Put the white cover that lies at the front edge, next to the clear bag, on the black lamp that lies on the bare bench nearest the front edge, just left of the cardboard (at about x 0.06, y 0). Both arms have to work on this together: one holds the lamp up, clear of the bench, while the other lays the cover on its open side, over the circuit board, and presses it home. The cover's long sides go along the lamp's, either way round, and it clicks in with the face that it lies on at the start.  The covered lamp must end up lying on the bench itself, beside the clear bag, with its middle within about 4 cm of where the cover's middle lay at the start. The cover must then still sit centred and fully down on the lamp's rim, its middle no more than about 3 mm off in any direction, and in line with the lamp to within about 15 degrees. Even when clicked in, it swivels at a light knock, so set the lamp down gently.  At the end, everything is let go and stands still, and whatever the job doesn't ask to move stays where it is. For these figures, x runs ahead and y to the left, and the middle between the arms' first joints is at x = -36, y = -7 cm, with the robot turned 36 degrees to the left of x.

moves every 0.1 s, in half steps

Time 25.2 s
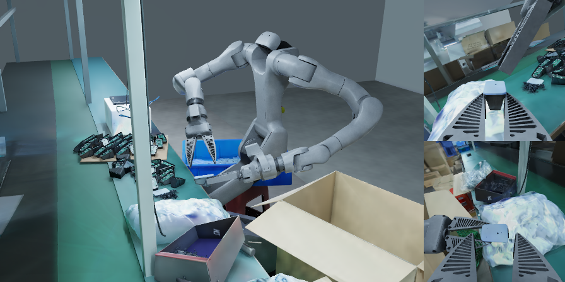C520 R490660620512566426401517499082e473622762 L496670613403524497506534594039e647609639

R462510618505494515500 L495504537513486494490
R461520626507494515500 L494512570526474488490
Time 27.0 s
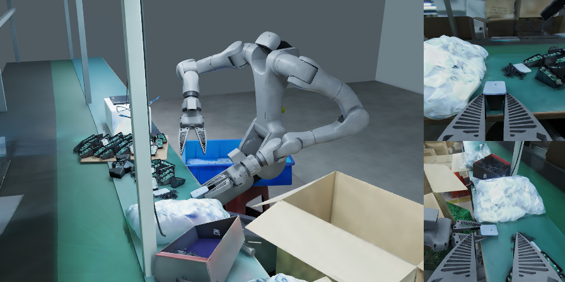C520 R481666656505571430400501494082e474616795 L491698641414545474472502596039e643627656

hold
hold
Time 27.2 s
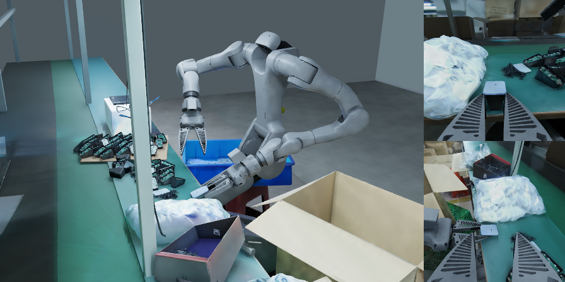C520 R481666656505571430400501494082e474616795 L491698641414545474472502596039e642627656

hold
L502502501500500500522
L502502501500500500522
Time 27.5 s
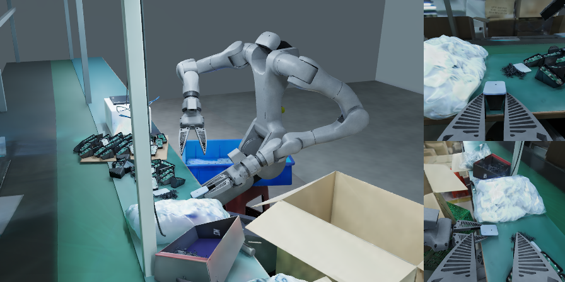C520 R481666656505571430400501494082e474616795 L491698641414545474472502596048e642627656

L499500502500500500520
hold
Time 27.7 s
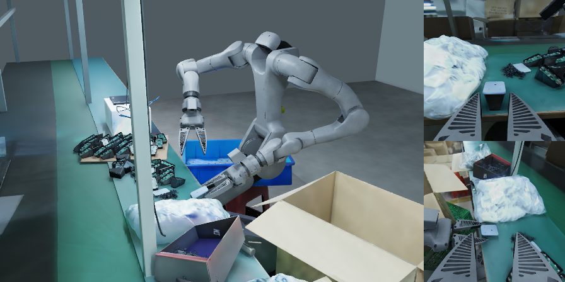C520 R481666656505571430400501494082e474616795 L491698641414545474473502596059e643627656

L514494503
L525488507
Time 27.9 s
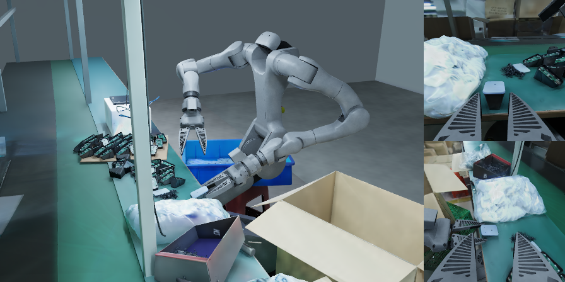C520 R481666656505571430400501494082e474616795 L493697642414545475473502596059e644625657

L545472512
L558460517
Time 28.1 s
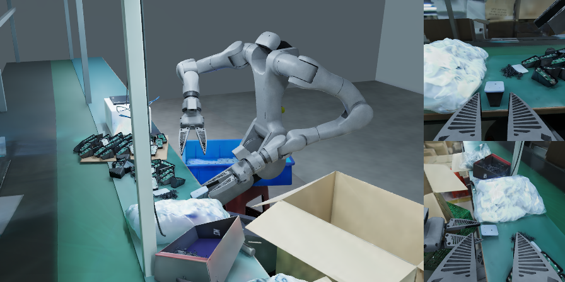C520 R481666656505571430400501494082e474616795 L497693643414544474472502596059e647620657

L554452515
L547446512
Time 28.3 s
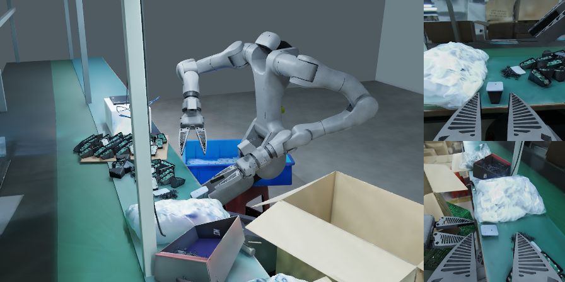C520 R481666656505571430400501494082e474616795 L502688644414544474472502596059e651613658

L531458509
L521474507
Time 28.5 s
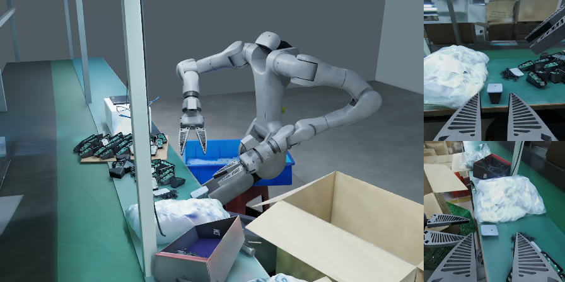C520 R481666656505571430400501494082e474616795 L504684645414545475473502596059e653609658

L510488502
L504496499
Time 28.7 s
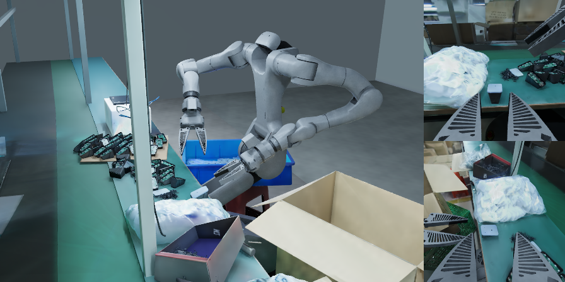C520 R481666656505571430400501494082e474616795 L505683645414545475473502596059e654607658

hold
hold
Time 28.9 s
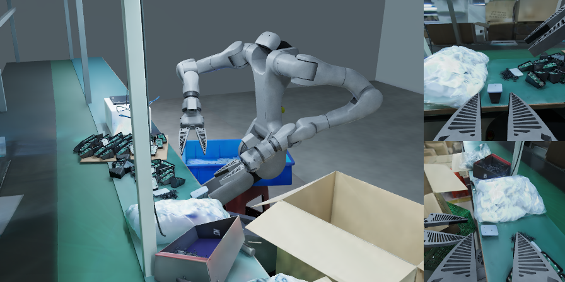C520 R481666656505571430400501494082e474616795 L505683645414545475473502596059e654607658

hold
hold
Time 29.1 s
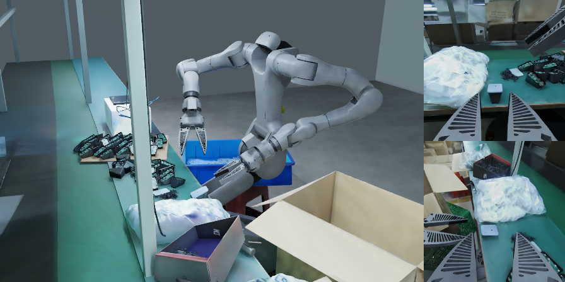C520 R481666656505571430400501494082e474616795 L505683645414545475472502596059e654607658

hold
hold
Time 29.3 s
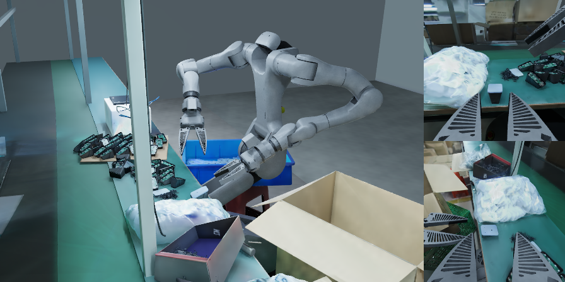C520 R481666656505571430400501494082e474616795 L505683645414545474472502596059e654607658

hold
hold
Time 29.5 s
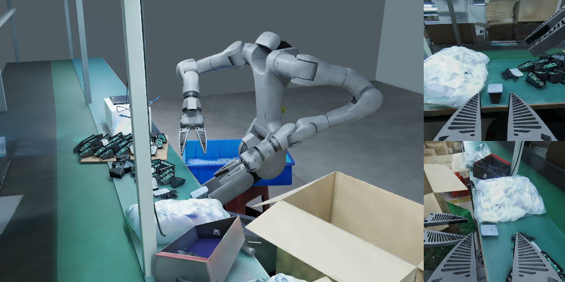C520 R481666656505571430400501494082e474616795 L505683645414545474472502596059e654607658

hold
hold
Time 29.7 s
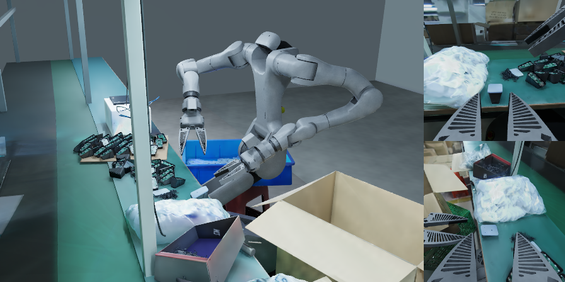C520 R481666656505571430400501494082e474616795 L505683645414545474472502596059e654607658

hold
hold
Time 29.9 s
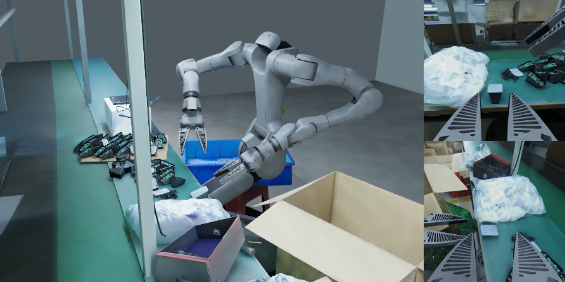C520 R481666656505571430400501494082e474616795 L505683645414545474472502596059e654607658

done
